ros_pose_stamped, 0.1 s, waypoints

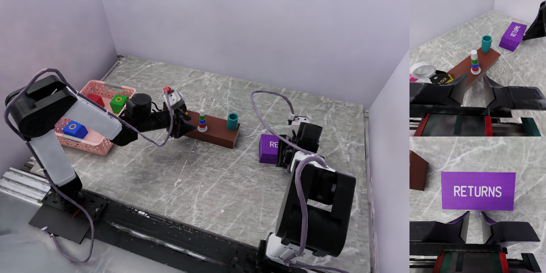R 345 -288 54, 68 18 -71, 24 -97 -1, 31. L 356 49 104, 67 -71 -21, -73 -69 -2, 43. Camera -211 -204 799, 59 21 -78, 33 -95 -1
right_pose: {position: {x: 0.3447, y: -0.2880, z: 0.0538}, orientation: {x: -0.918, y: -0.110, z: -0.379, w: 0.050}}
right_gripper: {position: 0.0307}
left_pose: {position: {x: 0.3556, y: 0.0487, z: 0.1040}, orientation: {x: 0.711, y: -0.314, z: 0.581, w: 0.242}}
left_gripper: {position: 0.0433}

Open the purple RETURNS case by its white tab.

right_pose: {position: {x: 0.3435, y: -0.2910, z: 0.0525}, orientation: {x: -0.917, y: -0.104, z: -0.382, w: 0.044}}
right_gripper: {position: 0.0303}
left_pose: {position: {x: 0.3551, y: 0.0481, z: 0.1041}, orientation: {x: 0.711, y: -0.313, z: 0.583, w: 0.240}}
left_gripper: {position: 0.0441}
